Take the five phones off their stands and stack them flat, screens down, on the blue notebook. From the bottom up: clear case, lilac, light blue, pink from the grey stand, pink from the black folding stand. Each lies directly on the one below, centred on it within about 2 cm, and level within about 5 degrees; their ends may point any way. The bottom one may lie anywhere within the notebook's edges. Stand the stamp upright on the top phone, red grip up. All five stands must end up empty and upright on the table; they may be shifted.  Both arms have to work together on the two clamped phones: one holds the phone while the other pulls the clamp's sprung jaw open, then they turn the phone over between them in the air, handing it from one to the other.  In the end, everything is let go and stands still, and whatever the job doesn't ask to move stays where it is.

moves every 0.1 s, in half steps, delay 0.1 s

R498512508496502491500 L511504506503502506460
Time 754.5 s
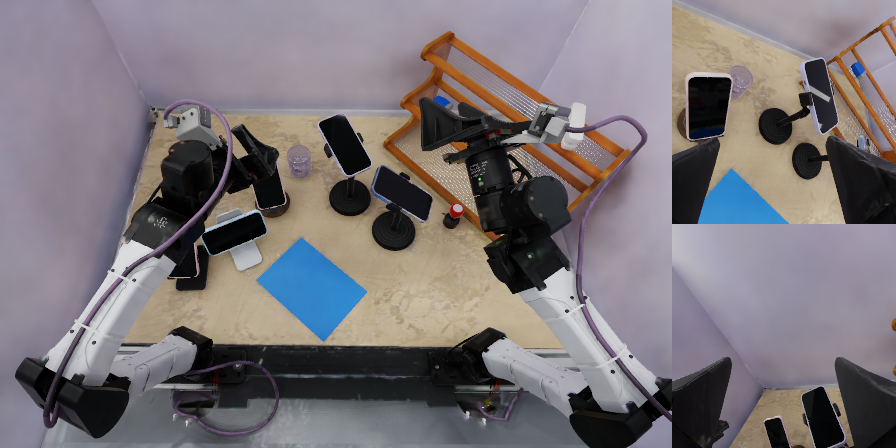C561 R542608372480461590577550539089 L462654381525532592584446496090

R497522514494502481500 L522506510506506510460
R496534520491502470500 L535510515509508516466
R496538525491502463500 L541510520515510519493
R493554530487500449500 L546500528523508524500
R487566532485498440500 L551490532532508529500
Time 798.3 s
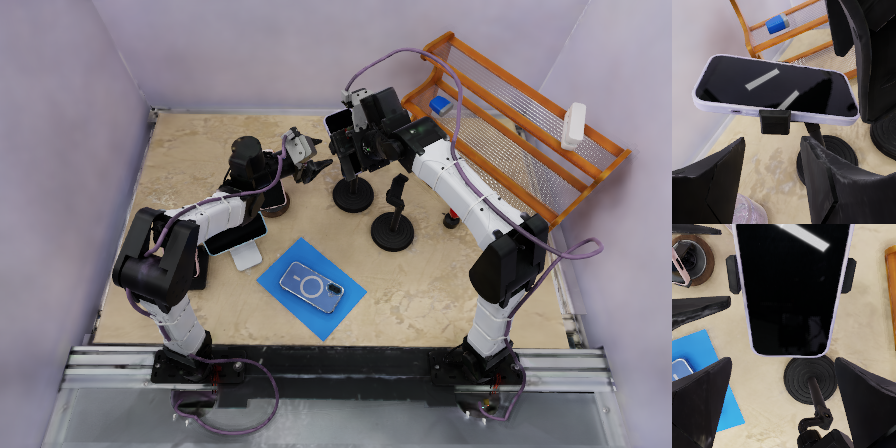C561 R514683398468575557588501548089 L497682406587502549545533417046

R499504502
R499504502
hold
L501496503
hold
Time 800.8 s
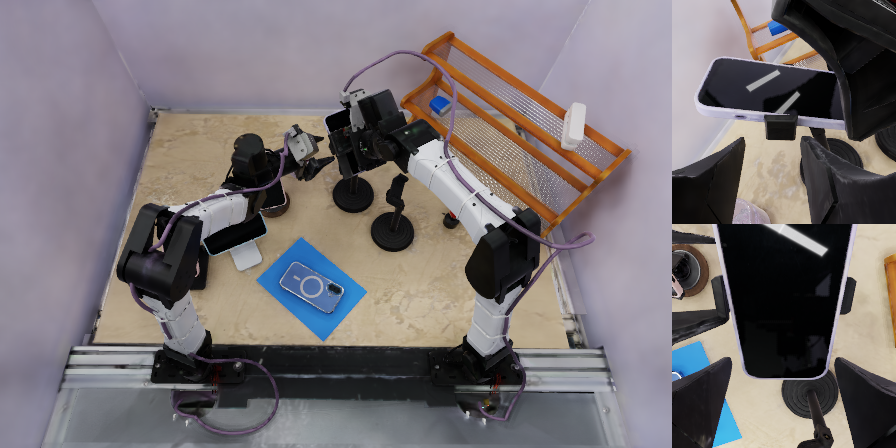C561 R513687403468574559588501547089 L498682408588502548545534417046

R500512509 L512502500
R500506509 L513502500
R499502506 L512500500
R499502506 L510500499
R500500504 L508500498
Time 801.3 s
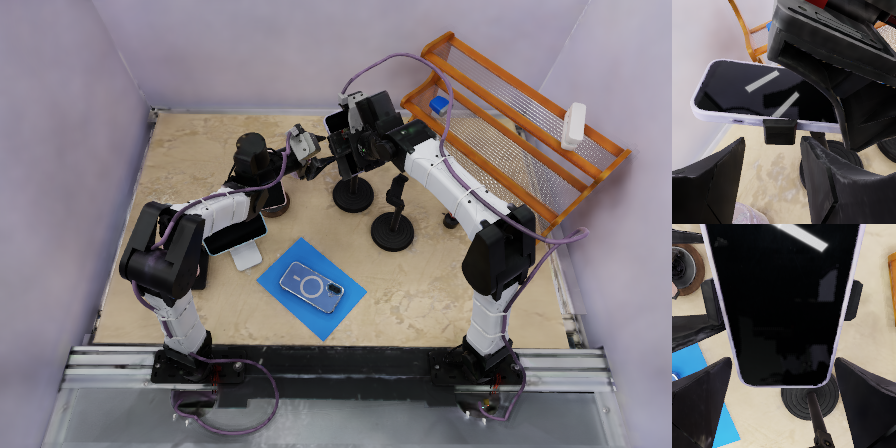C561 R513689403469576558588501547089 L499682409588502548545534417046

R500500504 L506500497
L506500497
L506502497
hold
hold
hold
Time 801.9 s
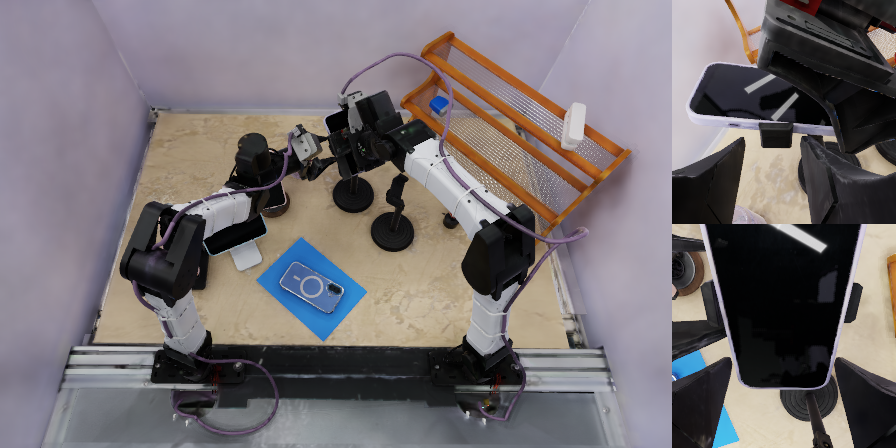C561 R513689404469575558588500547089 L500682408588502547544534417046

hold
hold
hold
R498500499500500500473 L500502500501500498466
R498500499500500500473 L500502500499500497466
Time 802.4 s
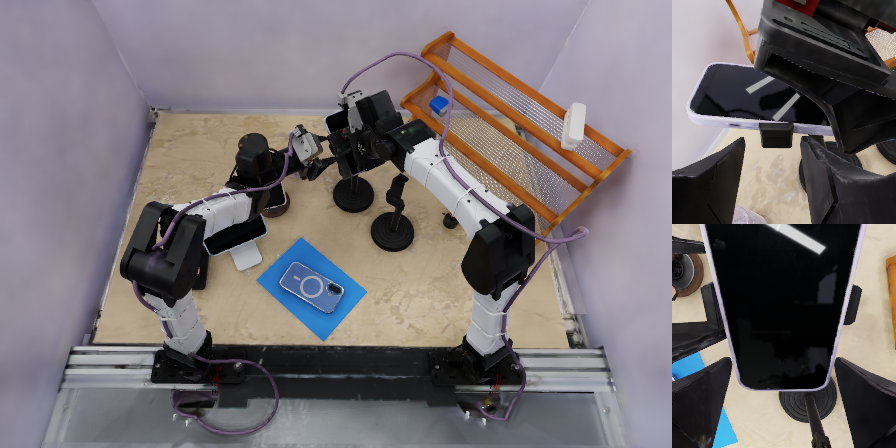C561 R513689404469575558588500547086 L500682408588502548544534417041

R498500499498500499480 L498502499499500497475
R499500497497500501488 L498502499498500499486
R499500497499500502488 L498502499500500500486
R499500497499500502488 L498502499500500500486
hold
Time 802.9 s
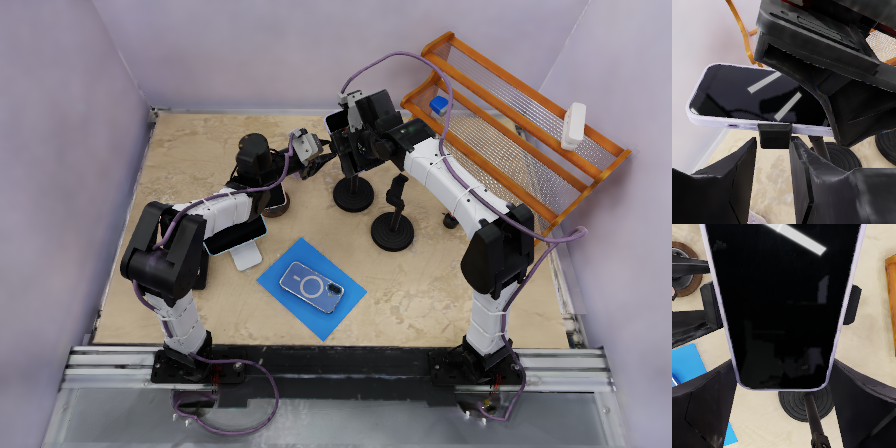C561 R513689404469575558588500547075 L501682409588501548544534417026

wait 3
L493502496
R499502497499498502490 L486502492
L481502489
L478502486
L480502487
L478502486
R505500498497498505490 L482502488
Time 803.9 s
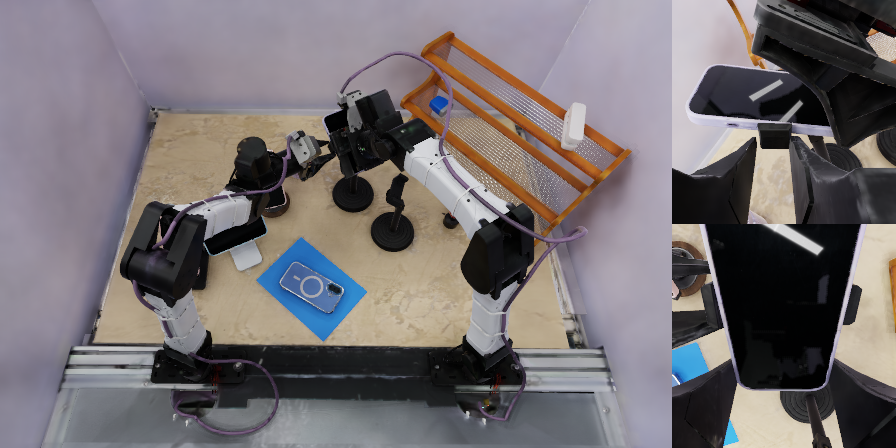C561 R512689404467575557587501549075 L500682408587499549546535418026

R505500498495496509490 L482502488
R507496495489490517490 L484502487495502504490
R509492491484484525490 L486502488495502504490
R510488490480480532490 L486502488495502504490
R511486488478478536490 L488502489495502504490
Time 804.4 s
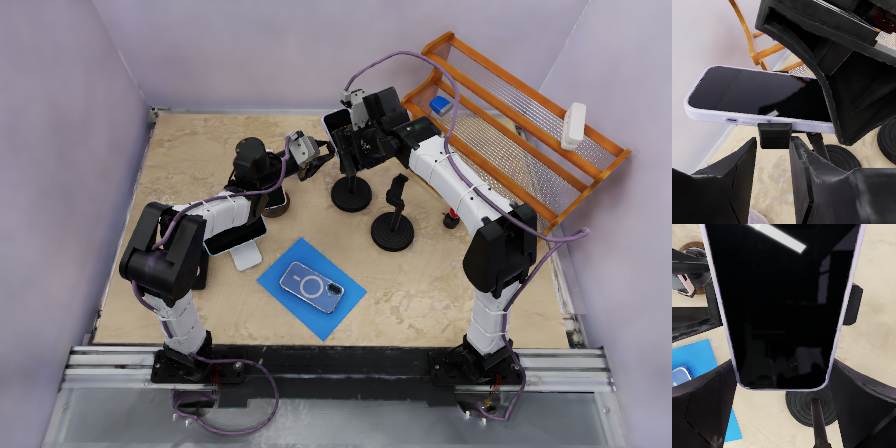C561 R511688404457574552584511554075 L499682408587499549546535418026

R511488488481480531490 L498502495495502504490
R512490491484484525490 L509502500495502502490
R514494496490492515490 L519504508
R514498503494496506490 L528504515
R514500508 L536502522
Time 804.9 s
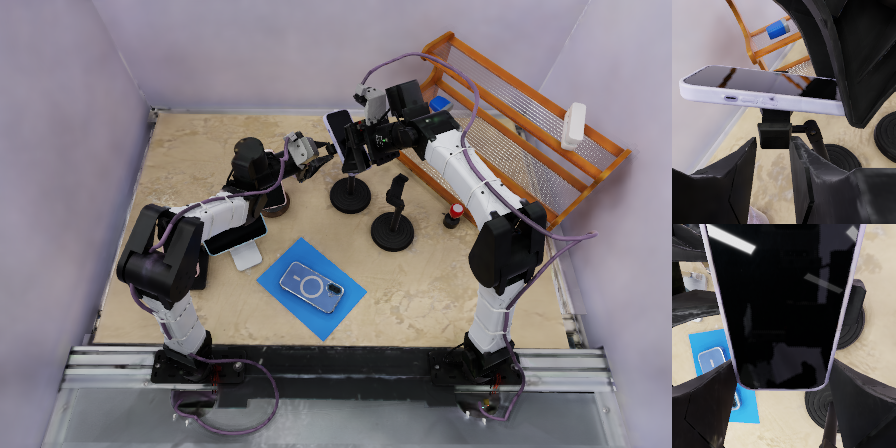C561 R511686401438569538573533560075 L499682407588500548545535418026

R515502510 L538502530
R513500509 L533502527
R510498507 L524502522
R508492507504506493490 L515502518
R506486506506508489490 L516502516
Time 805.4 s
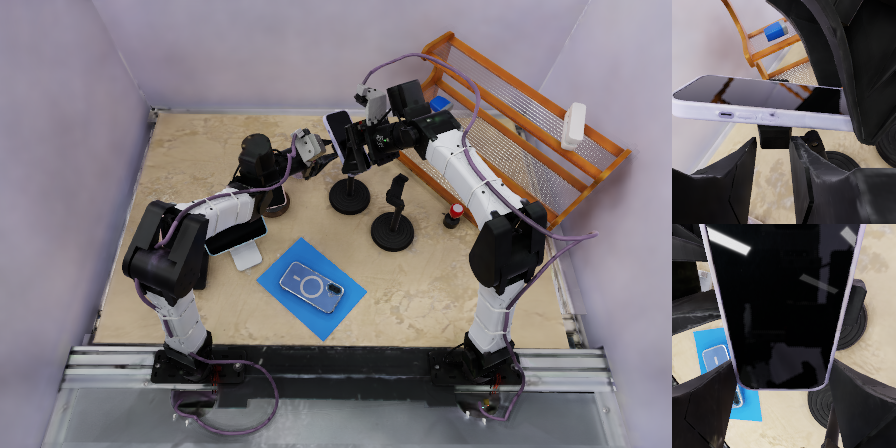C561 R511686400437568536572534560075 L502682408588501547544535417026

R506480506508510486490 L516502516
R506474506509512484490 L516502516
R504468505510512482490 L515502515
R499466502509510487490 L508502511
R493468501509506491490 L501502507
R490472501506502497490 L498502504
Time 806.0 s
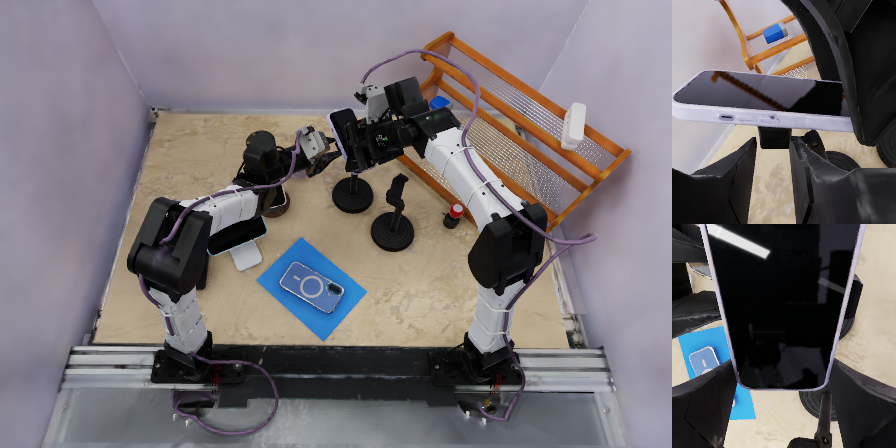C561 R513685402446573542578526557075 L504682410588501547544534417026

R489474499
R488474498
R485476499
R485476499
R487478500
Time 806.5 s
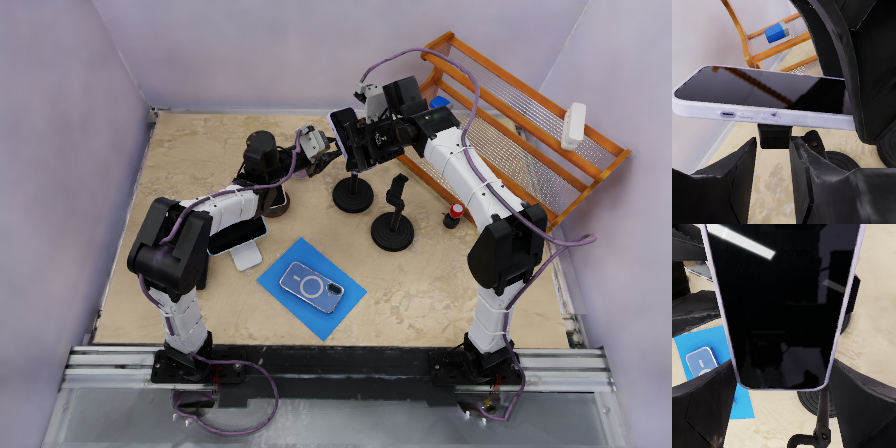C561 R514684402448573543579524556075 L504682410588501548544534417026

R487484500
R489494496
R493500496
hold
hold
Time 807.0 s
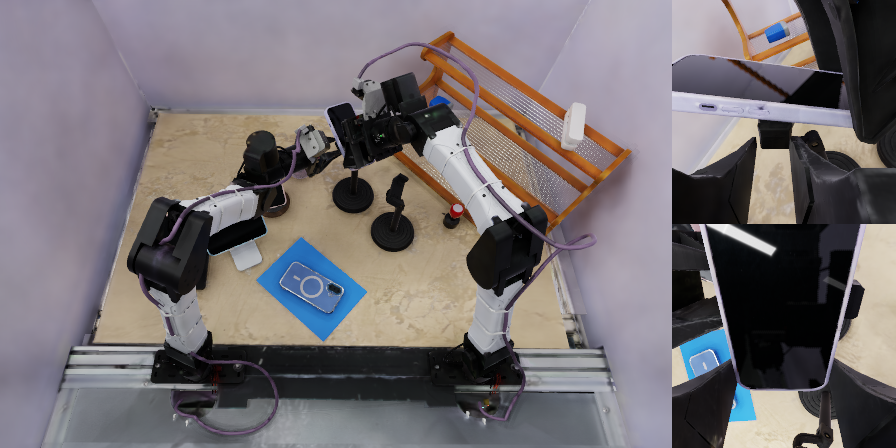C561 R512682402447572544579523557075 L504682410588501548545534417026

hold
L500502500502500501540
L500502500502500501540
L500502500502500501540
L502496496502502501527
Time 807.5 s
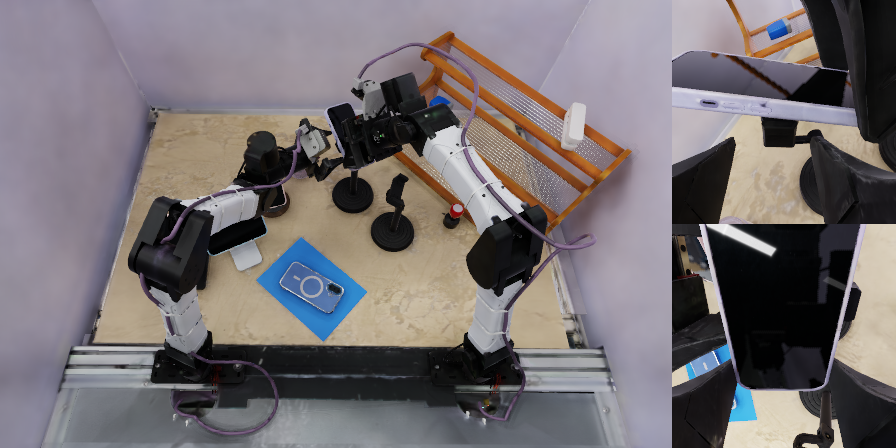C561 R512682402447572544579523557075 L504683411587501549546533418065

L503494495502504501523
L504494493502504501514
L504494493
L503494495
L502494496
L502494496
R499476497501500503490 L478494486
R497452494503498506490 L454494475
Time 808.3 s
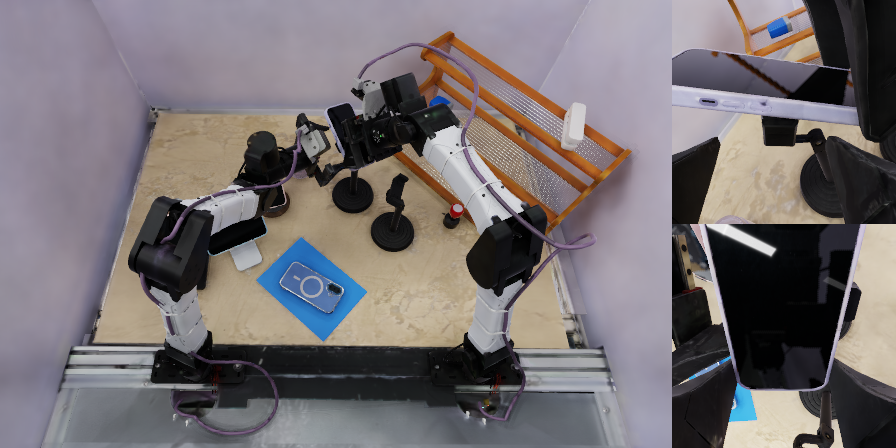C561 R512682402447572544579523557075 L504683411587502549546533418089

R494432478508494514490 L449478456499502497500
R490418465514490524490 L451458439498502495500
R483402443522482535490 L472436421496506491500
R477372428533476548490 L490430406488508489500
R478354420542474552490 L505438395481512489500
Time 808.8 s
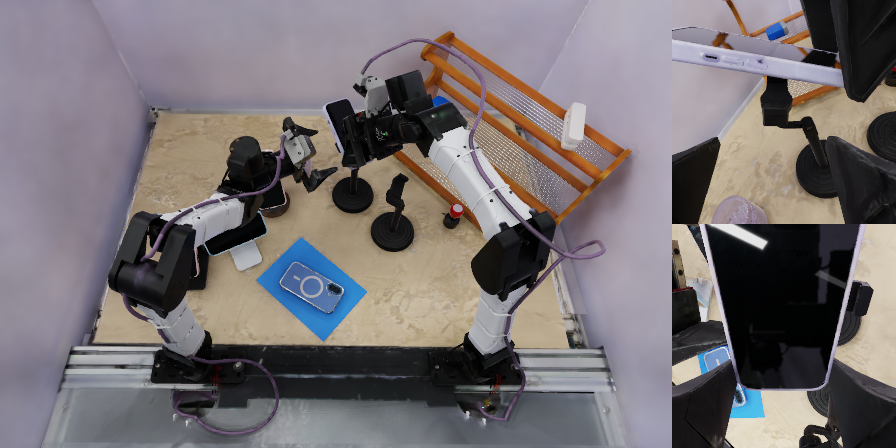C561 R511675397440567544575528560075 L497677403588500548545533417089

R479350418548472554490 L516448390476514489500
R485366414550472550490 L525454386474514488500
R489384412548472546490 L525460386473514490500
R490400410547474544490 L525456386473514490500
R489404407545474543490 L525450386476512489500
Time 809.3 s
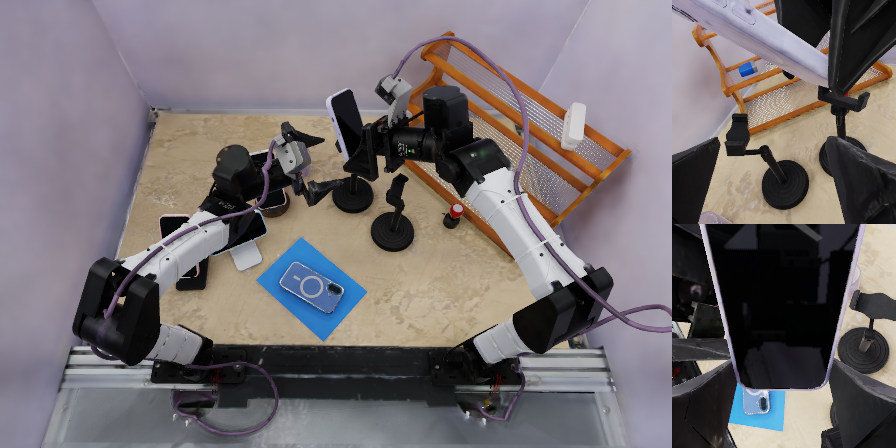C561 R509654381419537546557530576075 L501661382592495538538526412089

R488406405548474542490 L524446390479510489500
R488408400546474541490 L524446393479508489500
R487412395545474543490 L521444400481506489500
R489418394541474543490 L519440403482504488500
R490426392538474543490 L515430406483502486500
